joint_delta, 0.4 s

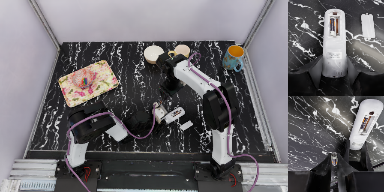R joints 31 115 97 -70 4 83, 320 -85 100, 7 -3 -100, -79 -62 -3, 9. L joints -59 115 36 58 0 -1, 240 -80 19, 49 -80 -35, -85 -53 1, 46. Camera -160 -26 952, 50 5 -87, 3 -100 -4

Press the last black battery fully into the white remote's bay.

R491353236607650555491 L498494502479500504483
